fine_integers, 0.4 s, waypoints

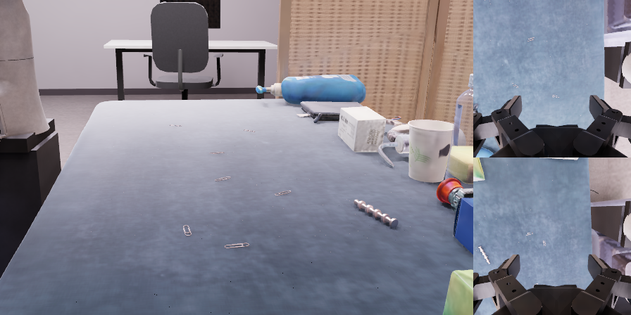R 330 -252 313, -1 0 -100, -100 1 1, 85. L 325 250 312, -2 1 -100, -100 0 2, 85. Camera 388 -736 258, 5 96 -29, 100 -5 2
32976,-25179,31317,22032,-22334,-59,8491,32514,25034,31215,22175,-22164,-271,8490

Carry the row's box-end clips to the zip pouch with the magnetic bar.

35490,-23947,29792,22362,-21932,86,8491,33507,26361,30555,24033,-20570,-396,4114
